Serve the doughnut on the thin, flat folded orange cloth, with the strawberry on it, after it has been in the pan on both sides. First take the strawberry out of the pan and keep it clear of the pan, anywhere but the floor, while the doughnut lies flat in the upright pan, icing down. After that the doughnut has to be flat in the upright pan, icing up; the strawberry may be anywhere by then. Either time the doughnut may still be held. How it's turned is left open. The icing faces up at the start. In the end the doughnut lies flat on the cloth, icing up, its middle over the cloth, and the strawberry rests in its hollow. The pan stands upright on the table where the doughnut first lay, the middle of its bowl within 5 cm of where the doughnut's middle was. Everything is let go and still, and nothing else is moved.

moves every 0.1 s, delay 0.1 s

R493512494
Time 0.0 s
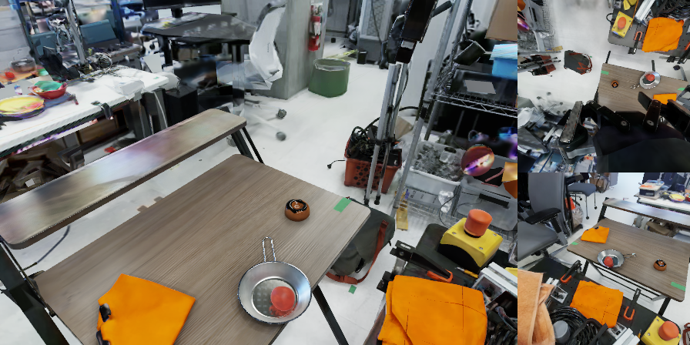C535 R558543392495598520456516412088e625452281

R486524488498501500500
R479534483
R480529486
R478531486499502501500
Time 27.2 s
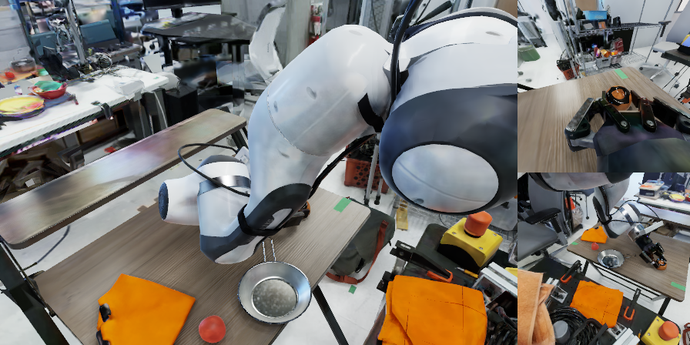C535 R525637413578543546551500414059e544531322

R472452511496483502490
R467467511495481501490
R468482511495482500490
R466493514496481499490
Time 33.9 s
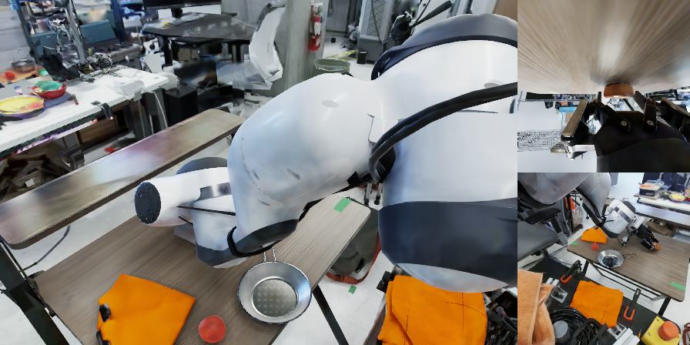C535 R490639424541554574413500549076e538537309

hold
hold
R500484500
R500467500
R503462487494495501500
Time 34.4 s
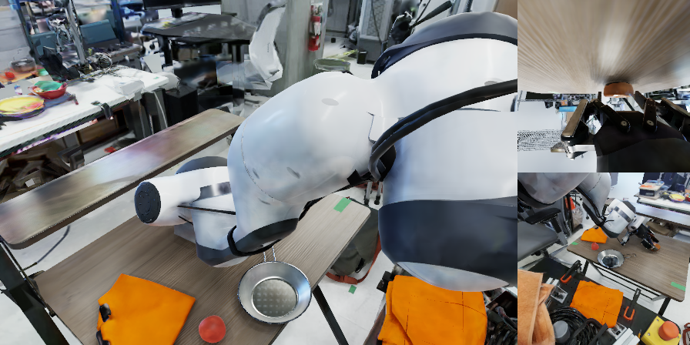C535 R490637424541553574413500549076e538535309

R507462473489490502500
R511471470488490501500
R518482460485489501500
R520491453483487502500
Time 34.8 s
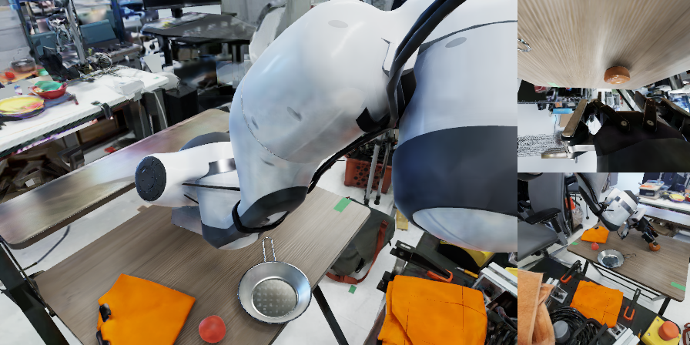C535 R489628419534559573409500542076e538521305

R519496458484488501500
R521496456483488502500
R520495456483487502500
R517494463485488502500
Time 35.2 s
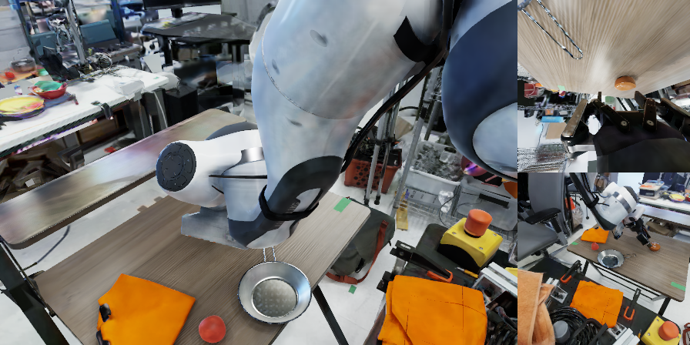C535 R493629407523571567405504530076e540507300

R517493462485488502500
R517492461484487503500
R515492468486488503500
R516492469485488503474
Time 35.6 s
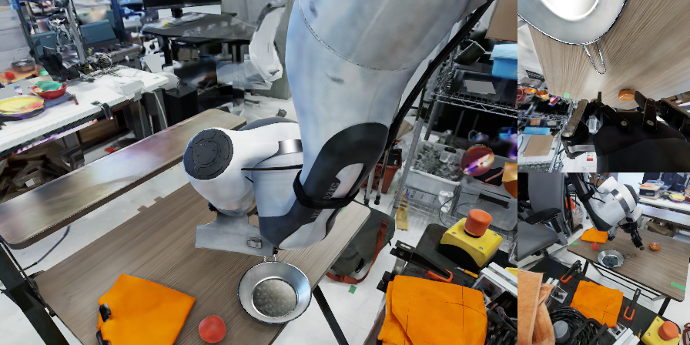C535 R497629393514581557402505517076e545495300

R516492472486488503474
R515492475487489503478
R513492487491492502488
R512492491492493502500
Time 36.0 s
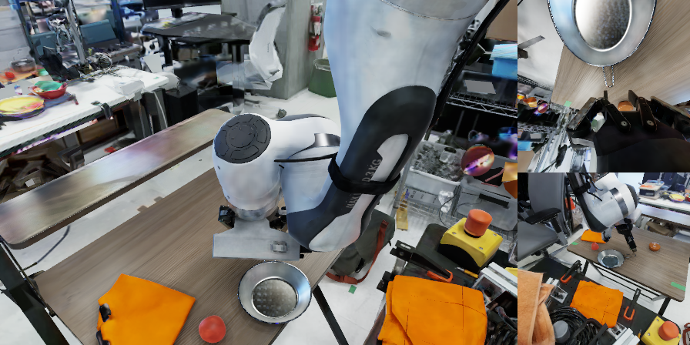C535 R500629381505588546400503505051e551486302

R510493495494494502500
R509494497494495502500
R509495499495495501500
R508495502496496501500
